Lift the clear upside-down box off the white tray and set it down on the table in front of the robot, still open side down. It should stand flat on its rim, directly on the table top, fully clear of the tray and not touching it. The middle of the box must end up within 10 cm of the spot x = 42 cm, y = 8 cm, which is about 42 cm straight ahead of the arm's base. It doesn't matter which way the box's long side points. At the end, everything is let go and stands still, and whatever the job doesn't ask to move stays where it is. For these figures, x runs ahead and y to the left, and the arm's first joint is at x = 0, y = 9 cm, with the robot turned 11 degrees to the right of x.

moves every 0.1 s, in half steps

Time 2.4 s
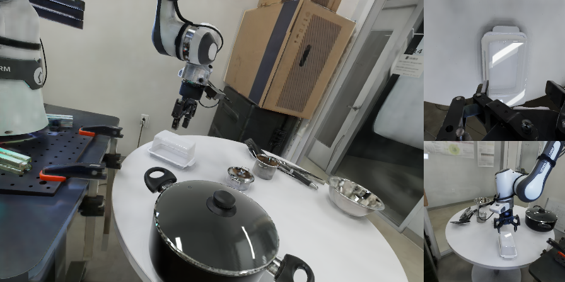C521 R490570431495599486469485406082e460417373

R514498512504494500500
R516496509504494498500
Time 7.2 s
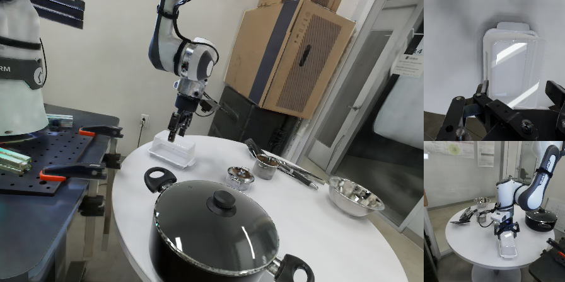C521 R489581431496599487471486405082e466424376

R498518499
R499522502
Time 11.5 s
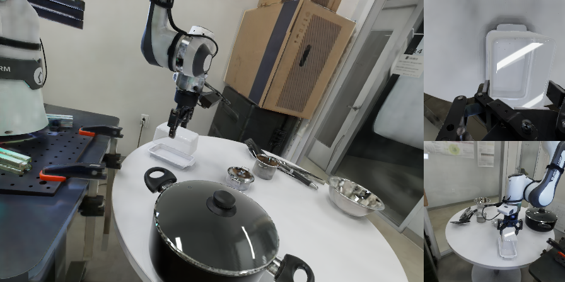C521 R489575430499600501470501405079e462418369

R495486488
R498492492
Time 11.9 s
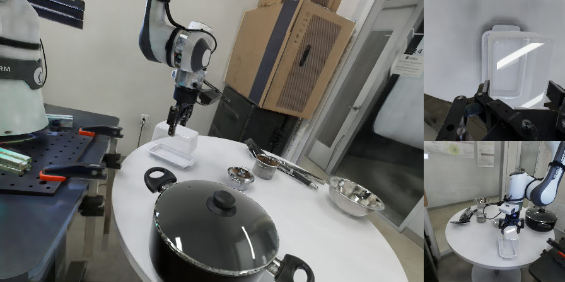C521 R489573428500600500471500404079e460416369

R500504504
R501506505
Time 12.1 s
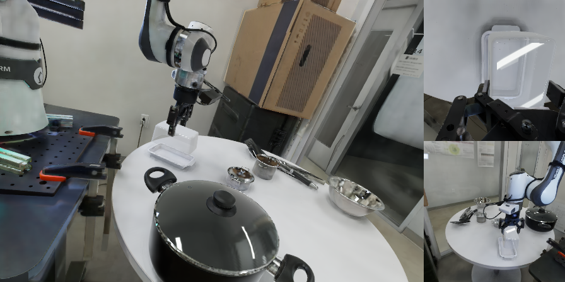C521 R489573428500600500471500404079e460416369

R501506505
R501506505
R501506505
R502506504
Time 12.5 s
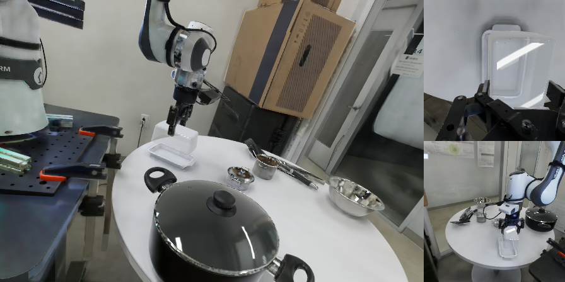C521 R488573428500600500471500404079e459416369

R502506504
R503506502
R503506502
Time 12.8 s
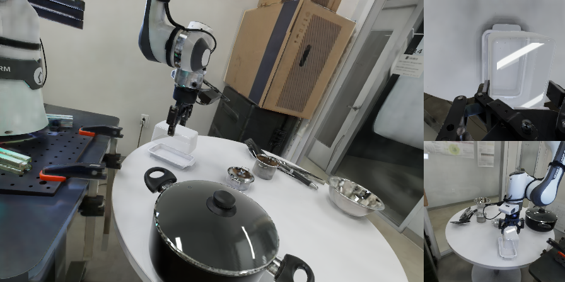C521 R488573428500600500471500404079e460416369

R503504502
R503504502
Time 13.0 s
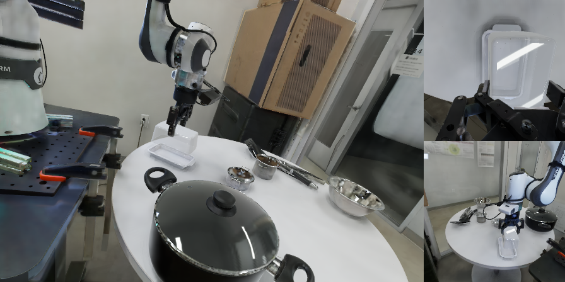C521 R489573428500600500471500404079e460416369

hold
hold
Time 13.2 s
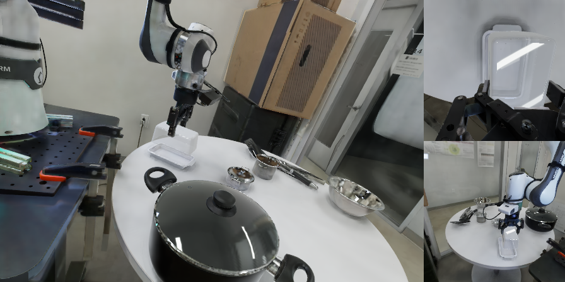C521 R489573428500600500471500404079e460417369

hold
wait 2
R509498473
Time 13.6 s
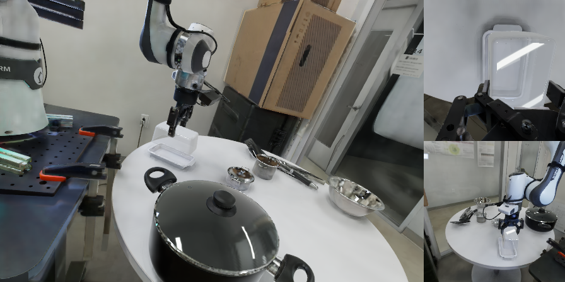C521 R489574428500600500470500404079e461417369

R517498447
R525498420
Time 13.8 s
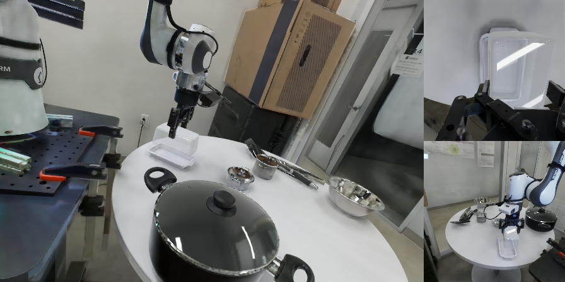C521 R490574427500600499470499405079e461417369

R528494403
R523492400
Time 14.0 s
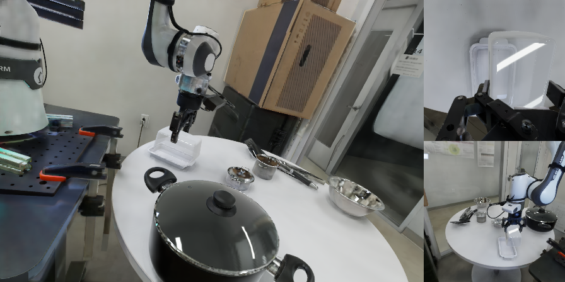C521 R493575419499600498469498405079e461417365

R520492401
R517492402504496498490
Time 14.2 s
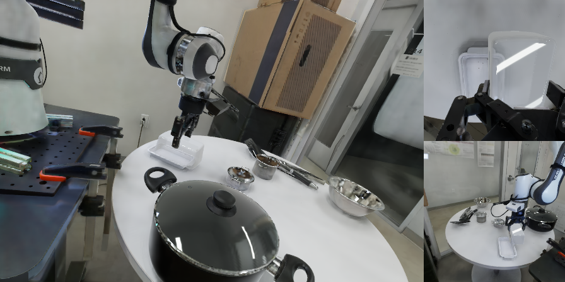C521 R496576412498600498468498405079e461417362

R515494410504494498490
R515508414505494496490
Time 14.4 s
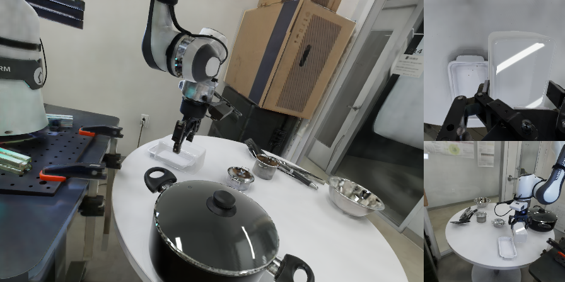C521 R498576405498600498468498405079e461417359

R512518424505494496490
R507526435504494498490
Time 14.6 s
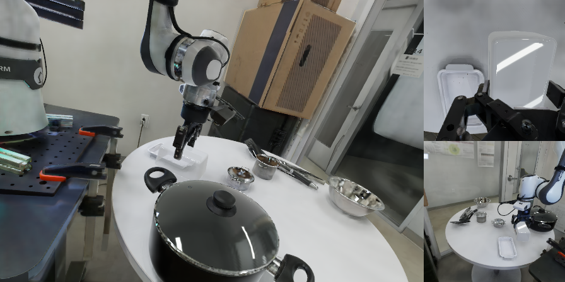C521 R500578398500600497469497405079e462417357

R501522459505496499490
R497528477507496500490
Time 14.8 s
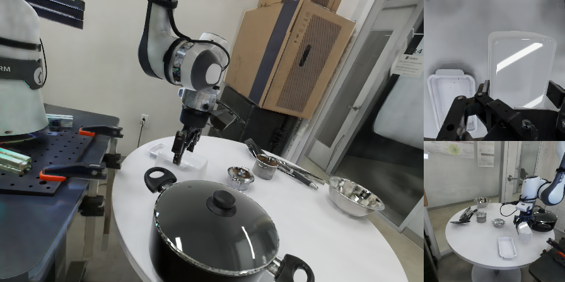C521 R500580394500600497469497405079e463418356

R500530488507496500490
R501532494507496500490
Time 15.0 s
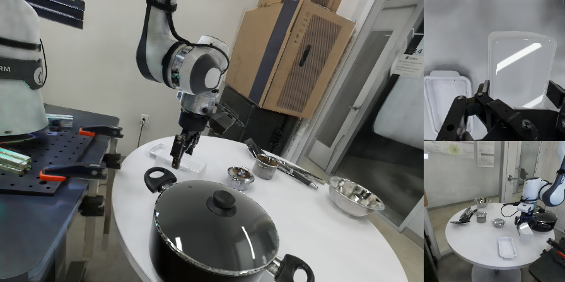C521 R500581393499600498469497405079e464419355

R503530499505496499490
R502528504
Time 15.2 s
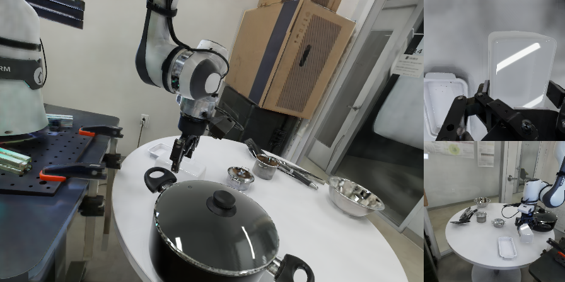C521 R500584391499600498470498405079e466421355

R501520505
R501518510
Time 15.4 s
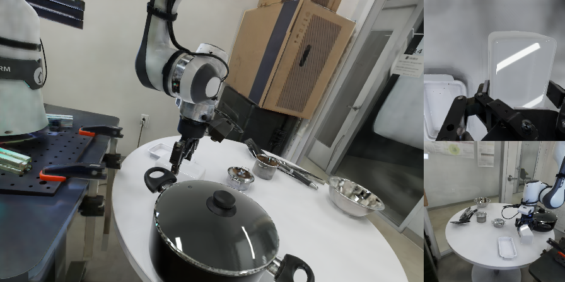C521 R500585391499600498471498404079e467422355

R501516510
R499518509
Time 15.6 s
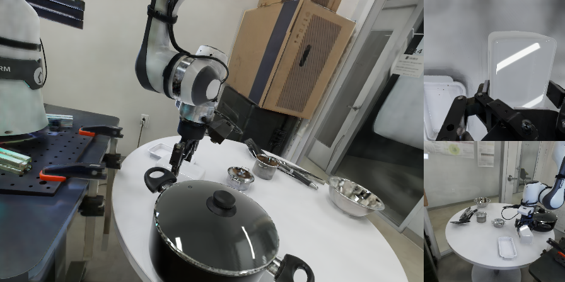C521 R500586391499600498471498404079e468423356

R499516509
R499512509
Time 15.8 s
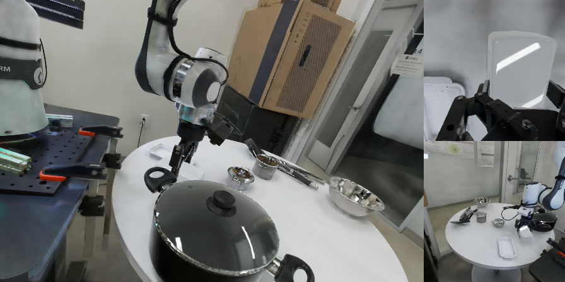C521 R500588391499600498471497404079e469424356

R499506509
R499502509
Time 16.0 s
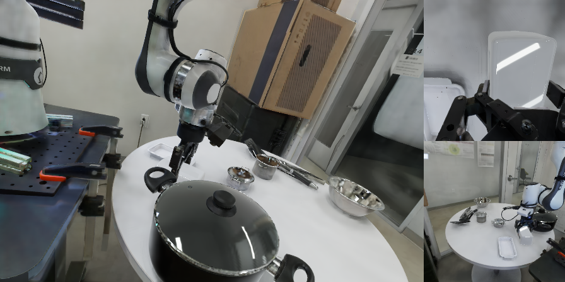C521 R500588391499600498471497404079e469425357

R498500508
R498500508
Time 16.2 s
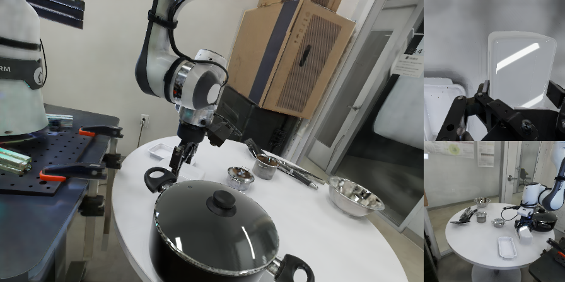C521 R501588392499600498471498404079e469425357

R496500507
R495500504
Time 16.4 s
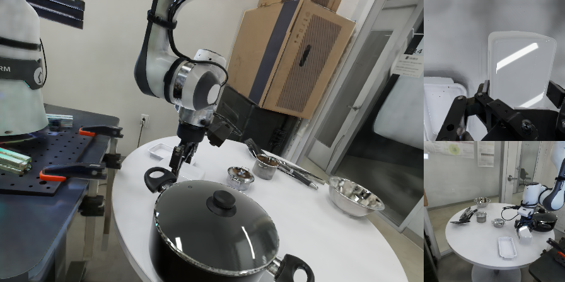C521 R501588392500600499471499404079e469425356

R496500502
R496500502
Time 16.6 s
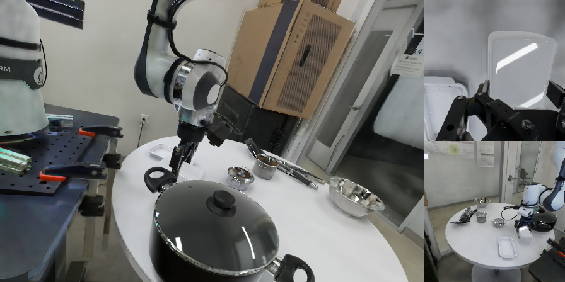C521 R501588392500600500471500404079e469425356

hold
hold
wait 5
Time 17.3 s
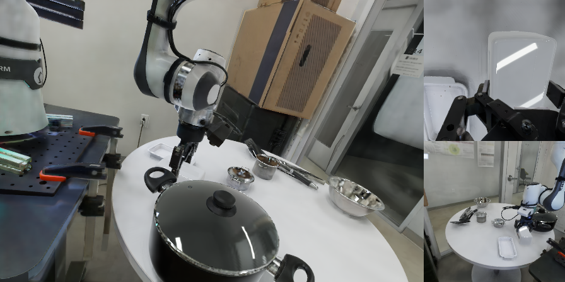C521 R501588392500600500471500404079e469425356

R496500500500502500514
R498498499
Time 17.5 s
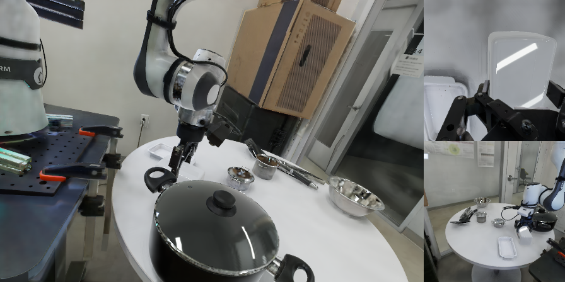C521 R500588393500600500470500404081e469425356

R495492497
R495486497
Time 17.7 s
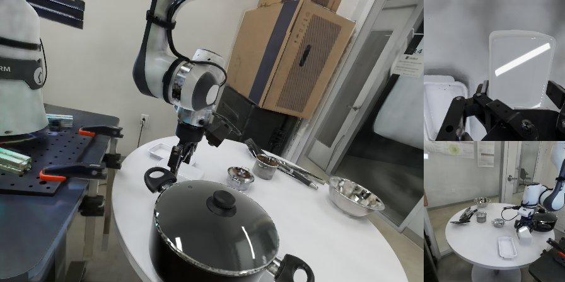C521 R500588393500600500470500405082e469425356

R496472495
R497458494
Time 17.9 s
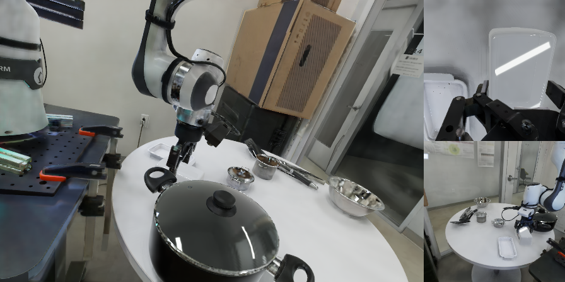C521 R499588393499600501470500405082e469425356

R496434491
R494412487
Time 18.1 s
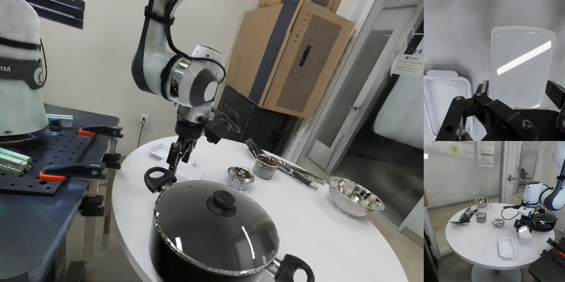C521 R499585394500600502469502405082e467423355

R490396478
R485388470494496499500
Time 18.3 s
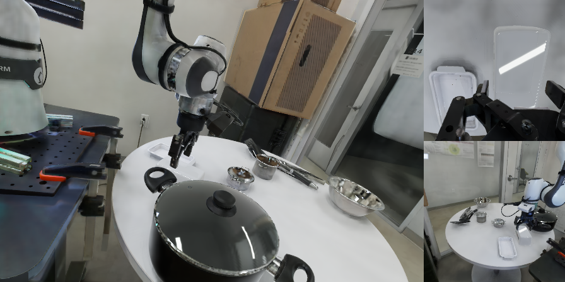C521 R499579395500600504469504405082e463419353

R483412465491496499500
R483442465491496499500
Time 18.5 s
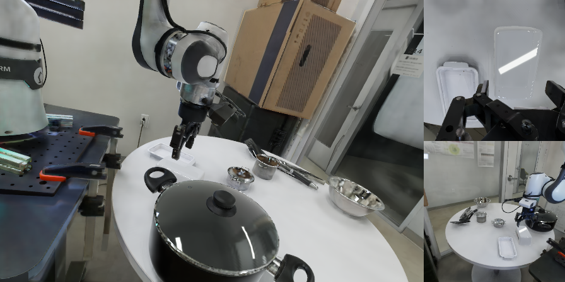C521 R498573395501600504469504405082e458414352

R486468469490496501500
R489482475492496502500
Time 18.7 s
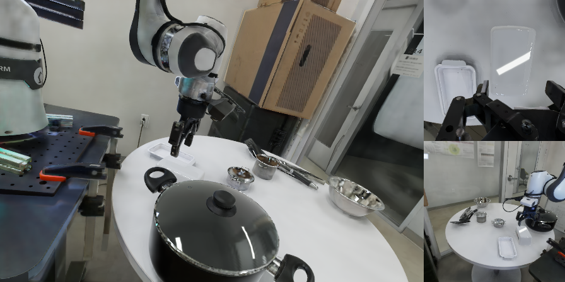C521 R497572393501600503469503405082e455412352

R495488481494496503500
R499488481495498501500
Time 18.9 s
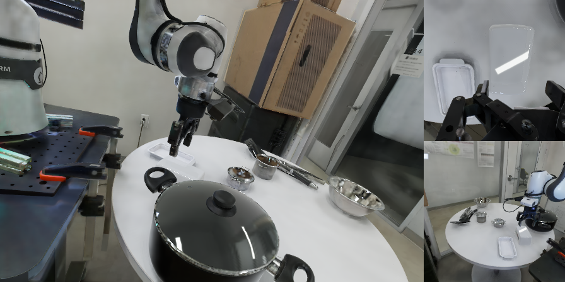C521 R496572393500600502470502405082e455412352

R502488485
R502490489
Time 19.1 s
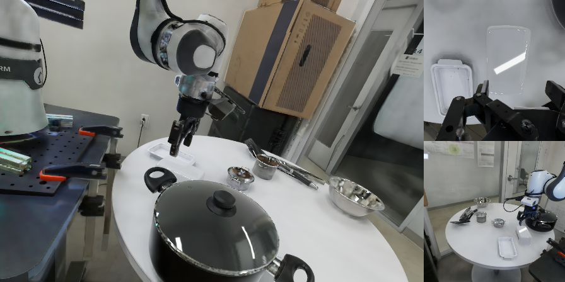C521 R497571392500600501470501405082e454411352

R500492493
R499496497
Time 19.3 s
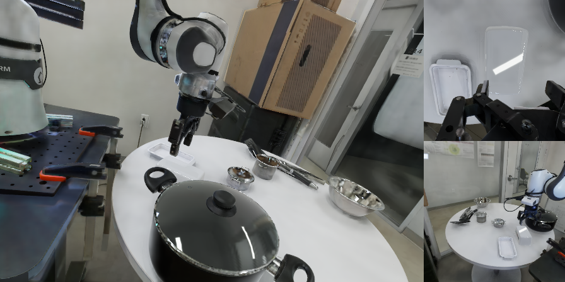C521 R497570391500600500470500404082e453410352

hold
hold
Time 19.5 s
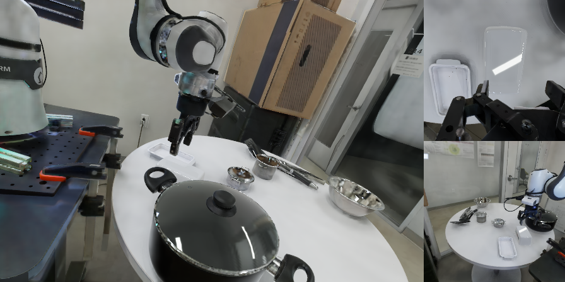C521 R497570391500600500470500404082e452410352

hold
R501502503
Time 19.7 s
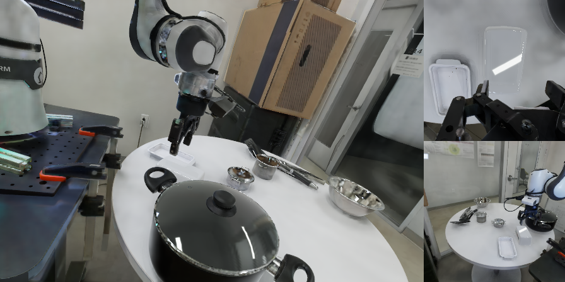C521 R496570391500600500470500404082e452410352

R501502503
R501502503
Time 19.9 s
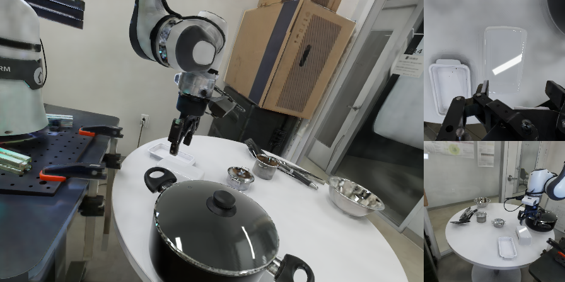C521 R496570391500600500470500404082e452410352

R501502503
R501502503
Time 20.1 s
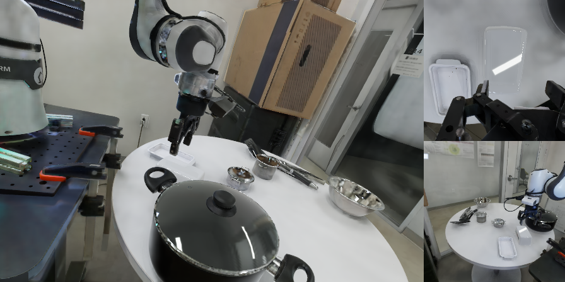C521 R496570391500600500470500404082e452410352

R501502503
R501502503
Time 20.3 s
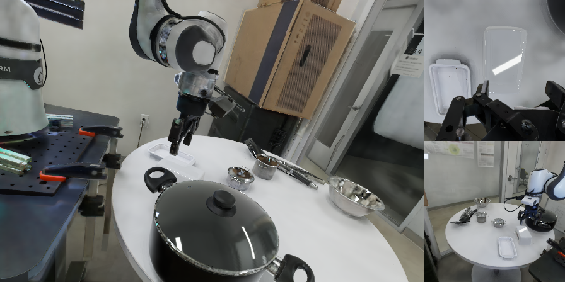C521 R496570391500600500470500404082e452410352

R501502503
R501502503
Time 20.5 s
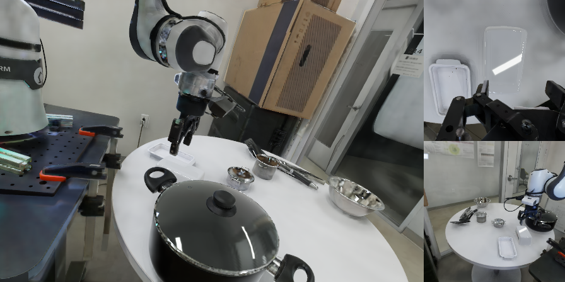C521 R496570391500600500470500404082e452410352

R501502503
R501502503
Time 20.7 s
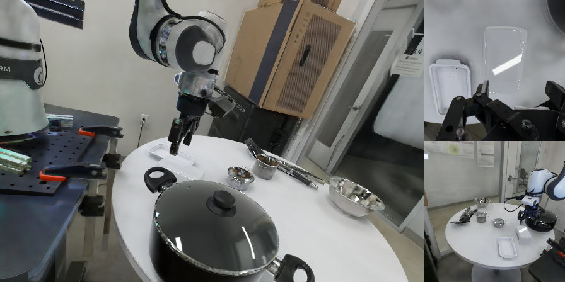C521 R496570391500600500470500404082e452410352

R501502503
R501502503
R501502503
R501502503
done
